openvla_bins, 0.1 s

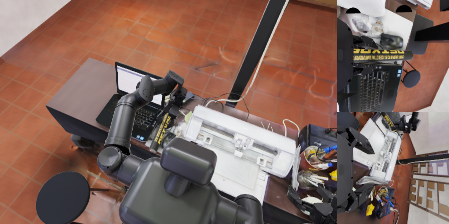R 542 297 829, 2 -37 93, 100 2 -2, 108. L -31 79 1242, -35 70 62, -91 -41 -5, 49. Camera 1135, 0 -53 -85

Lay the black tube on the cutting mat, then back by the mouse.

128 128 128 128 128 128 255 128 129 129 128 128 128 75
